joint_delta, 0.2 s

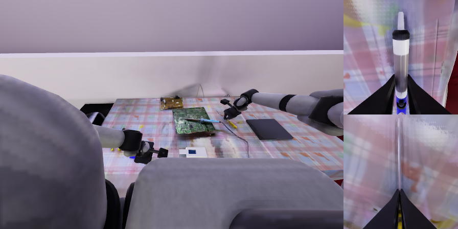R joints -54 47 -63 -67 55 46 -20, 541 -335 14, 23 11 -97, 43 -90 0, 3. L joints -70 67 -112 -131 4 46 -27, 247 187 16, 0 -1 -100, -99 13 0, 18. Torso joints 260. Base. Camera 60 60 547, 69 1 -72, 1 -100 0

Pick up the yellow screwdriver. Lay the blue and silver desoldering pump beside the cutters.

R500503500493507500501497 L485507497492500499492484 B500500500
